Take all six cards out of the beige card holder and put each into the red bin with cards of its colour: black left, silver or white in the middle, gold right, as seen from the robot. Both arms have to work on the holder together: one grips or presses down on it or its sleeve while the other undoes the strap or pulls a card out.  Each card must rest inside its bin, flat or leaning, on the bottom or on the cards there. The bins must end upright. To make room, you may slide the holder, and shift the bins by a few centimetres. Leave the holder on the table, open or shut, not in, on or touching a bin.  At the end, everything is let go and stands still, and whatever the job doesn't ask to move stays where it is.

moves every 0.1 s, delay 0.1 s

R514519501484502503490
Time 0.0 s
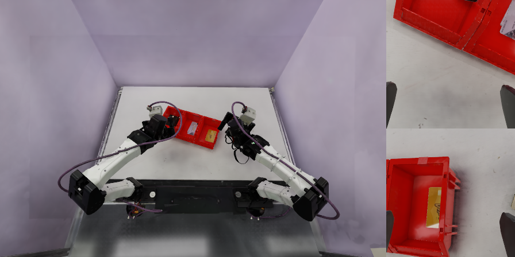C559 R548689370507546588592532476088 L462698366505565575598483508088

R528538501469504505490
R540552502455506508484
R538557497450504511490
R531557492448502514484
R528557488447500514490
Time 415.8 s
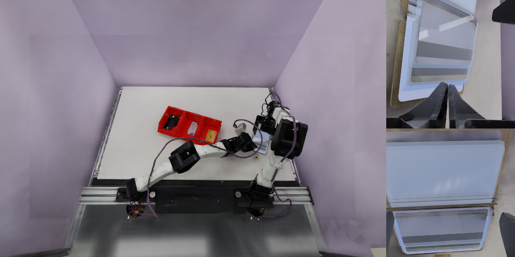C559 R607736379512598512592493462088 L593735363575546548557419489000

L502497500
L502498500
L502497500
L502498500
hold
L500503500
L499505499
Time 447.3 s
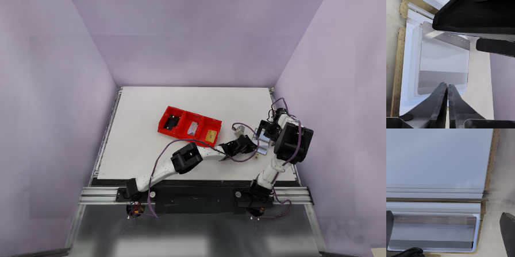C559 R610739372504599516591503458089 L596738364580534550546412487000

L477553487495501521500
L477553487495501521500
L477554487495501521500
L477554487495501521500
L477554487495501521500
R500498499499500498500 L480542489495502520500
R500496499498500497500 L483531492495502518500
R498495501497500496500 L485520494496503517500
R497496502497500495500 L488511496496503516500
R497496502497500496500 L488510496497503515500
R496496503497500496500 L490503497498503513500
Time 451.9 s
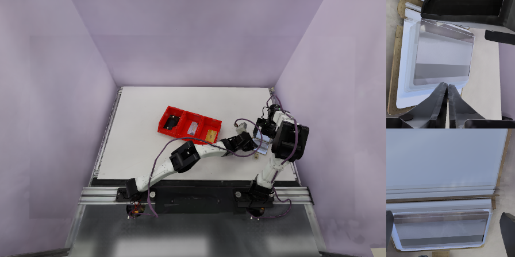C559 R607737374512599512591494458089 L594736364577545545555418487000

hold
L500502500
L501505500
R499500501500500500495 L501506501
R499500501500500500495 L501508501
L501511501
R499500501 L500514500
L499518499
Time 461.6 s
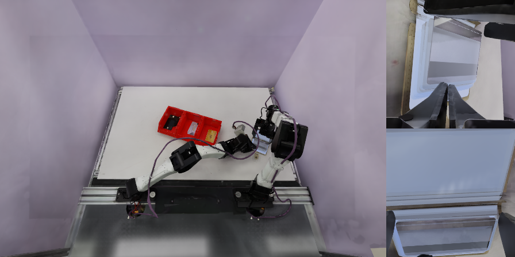C559 R606739375513598512591493458086 L594739363579540546551415486000

R500500498 L486549495496500512500
R500500498 L486549495496500512500
R500500498 L486550495496500513500
R500500498 L486550495496500513500
R500500498 L486550495496500513500
R500500498 L486549495496500513500
R500500498 L486549495496500513500
R500500498 L486549495496500512500
R500500498 L486549495496500512500
R500500498 L486549495496500512500
R500500498 L486550495496500513500
R500500498 L486550495496500513500
R500500497 L486550495496500513500
R501499497500501501500 L486550495496500513500
R501499497 L486549495496500513500
R501499497500501502500 L486549495496500513500
R500499497500502503500 L486549495496500512500
R500498496501502503500 L486549495496500512500
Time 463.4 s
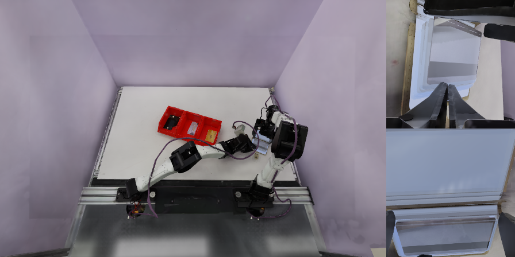C559 R606739375513598513591493458086 L594739363579540546551415486000

R500498496501502503500 L486549495496500512500
R500499496501502503500 L486550495496500513500
R501499497500503503500 L486550495496500513500
R501499497500503503500 L486550495496500513500
R500498497500503503500 L486549496496500513500
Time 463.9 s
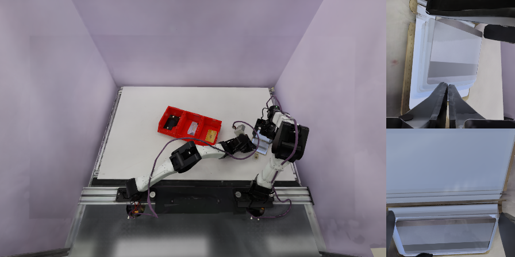C559 R606739374511598514590496458086 L594739363579540546551415486000

R501498497501503503500 L486549496496500513500
R501499497501503502500 L486549495496500512500
R501499497500503502500 L486549495496500512500
R501499497 L486549495496500512500
R501499498 L486550495496500513500
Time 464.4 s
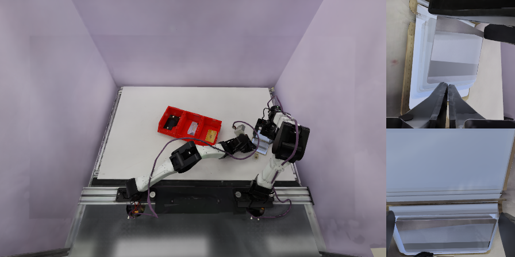C559 R606739374509598515590498457086 L594739363579540546551415486000

R501499498 L486550495496500513500
R501499498 L486550495496500513500
R501499498 L486549496496500513500
R501499498 L486549496496500513500
R502499498 L486549496496500512500
R502499498 L486549495496500512500
R502499498 L486549495496500512500
R502499498 L486550495496500513500
R502499498 L486550495496500513500
R502499498 L486550495496500513500
R502499497 L486550495496500513500
R502499498500502501500 L486549496496500513500
R502499498 L486549496496500512500
R501499498500502502500 L486549496496500512500
R501499497500502502500 L486549495496500512500
R501499497500502503500 L486550495496500513500
R501499497 L486550495496500513500
R501499497 L486550495496500513500
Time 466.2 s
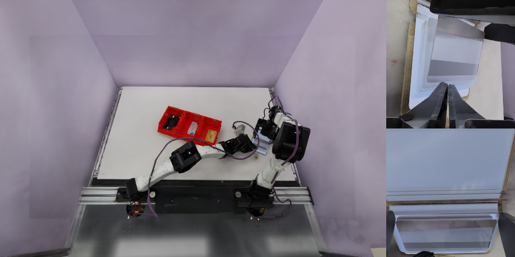C559 R606739374508598516590500456086 L594739363579540546551415486000

R501499498500501501492 L486549495496500513500
R501499498500501501491 L486549495496500513500
R501500498499501501493 L486549496496500512500
R501500497499501500494 L486549496496500512500
R501500498499501500494 L486549496496500512500
R501500498499501500494 L486550495496500513500
R501500498499501500504 L486550495496500513500
R501500498 L486550495496500513500
L486550495496500513500
R500500498 L486549495496500513500
L486549495496500512500
L486549496496500512500
L486549496496500512500
L486550495496500513500
R500500500500500500500 L486550495496500513500
L486550495496500513500
L486549496496500513500
L486549495496500513500
L486549495496500512500
L486549495496500512500
L486549496496500512500
L486550495496500513500
L486550495496500513500
L486550495496500513500
L486549496496500513500
L486549496496500513500
R500499501 L486549495496500512500
R501498501 L486549495496500512500
R502497504 L486548495496500512500
R503497507 L486550495496500513500
R505497510 L486550495496500513500
R506497513 L486550495496500513500
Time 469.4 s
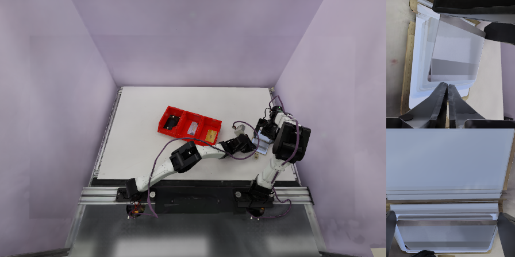C559 R606738374507599516589501455084 L594739363579540546551415486000

R508496519 L486549496496500513500
R511495525 L486549496496500513500
R514495530503499498500 L486549496496500512500
R516494536505499497500 L486548495496500512500
R518493541507499496500 L486548495496500512500
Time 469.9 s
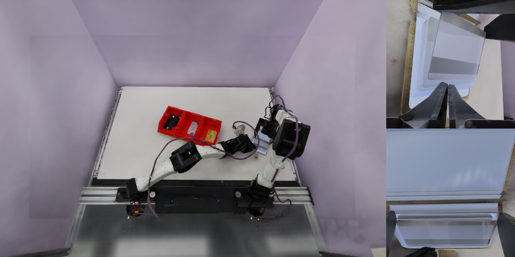C559 R607739374503600508589501454084 L594739363579540546551415486000

R520493546509498495500 L486549495496500513500
R517494540510498495500 L486549495496500513500
R514490535508496496500 L486549495496500513500
R513487533508495496500 L486549496496500512500
R512480534508492496500 L486548496496500512500
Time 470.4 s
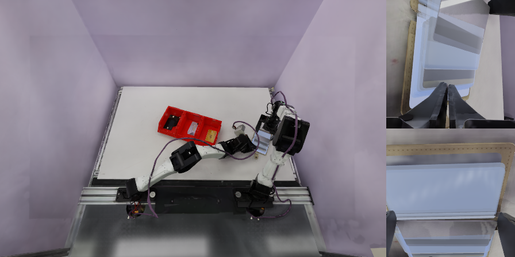C559 R610738381503600508588501453084 L594739363579540546551415486000

R510477532508490496500 L486549496496500512500
R505480525507491497500 L486549495496500513500
R502486521506493497500 L486549495496500513500
R501492519506495498500 L486549495496500513500
R501494519506496498500 L486549495496500513500
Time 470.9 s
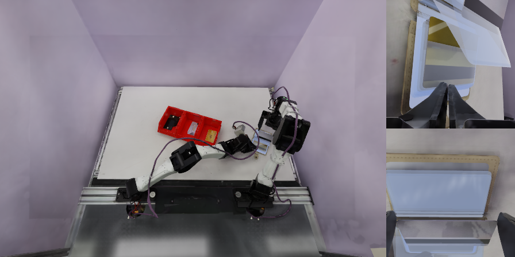C559 R613733385504599510591500458084 L594739363579540546551415486000

R502494521507496498500 L486548495496500512500
R502494522507496498500 L486548495496500512500
R502494520507497498500 L486548496496500512500
R501496517506498498500 L486549496496500513500
R499498512504498499500 L486549495496500513500
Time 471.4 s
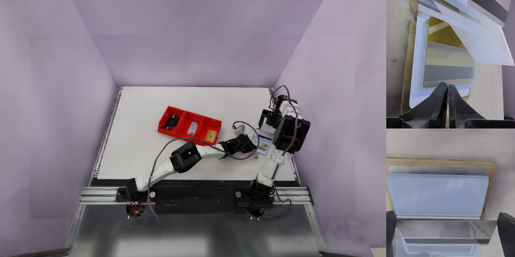C559 R614732387505599512592500460084 L594739363579540546551415486000

R498500508503499499500 L486549495496500513500
R498500506 L486549495496500512500
R498501503 L486548496496500512500
L486548496496500512500
R499501498 L486549495496500513500
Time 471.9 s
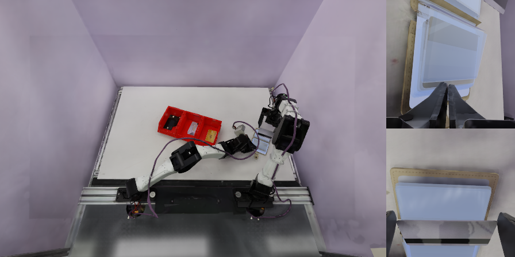C559 R614732390506599516592501461084 L594739363579540546551415486000

R499501498 L486549495496500513500
R499501498 L486549495496500513500
R499501498 L486549495496500512500
R499501498 L486548495496500512500
R499501498 L486549495496500512500
R499501498 L486549495496500513500
R499501498 L486549495496500513500
R499501498 L486549495496500513500
R499501498 L486549496496500512500
R499501498 L486548496496500512500
R499501498 L486548496496500512500
R498490499503498499500 L487531495497502511500
R497479500508497497500 L489513495498504509500
R496468501512495495500 L490495494499505507500
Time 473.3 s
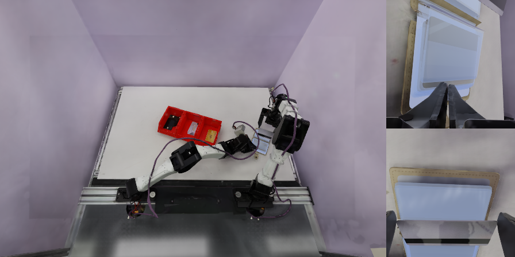C559 R614732389506599516592501461084 L594739363579540546551415486000

R496455505517494494500 L493476493500507505500
R498448510521492493500 L495461495501508502500
R498451511522490493500 L501439498502508497500
R497458509521489493500 L504439501503507494500
R496463508520489493500 L507438502504506491500
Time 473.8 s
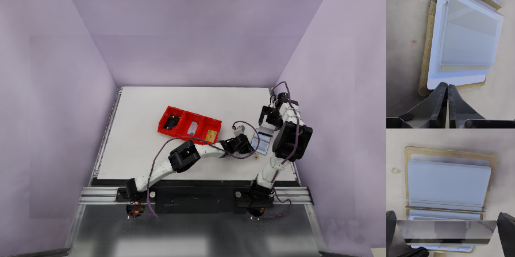C559 R611722387510595530594501466084 L590741360576550541560421486000

R493463509521488493500 L499422503505505489500
R491462511522488493500 L489407502505504488500
R476465513519483495500 L475392504505503488500
R462469514516479496500 L468379508506503486500
R440477515512473497500 L455382511506503487500
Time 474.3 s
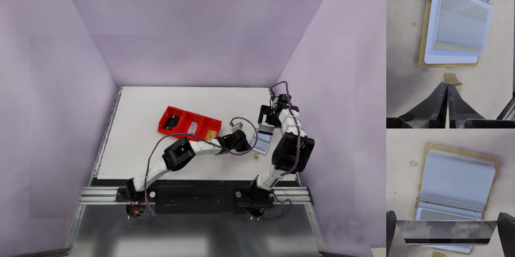C559 R606713387509588547598501479084 L582730360575553539561422487000

R426485513508469498500 L443396511504503491500
R418488511506467498500 L433418503502504495500
R416489511506467499500 L429432496502504497500
R417490509505468499500 L427450479502504498500
R417490510505469500500 L428461466503504498500
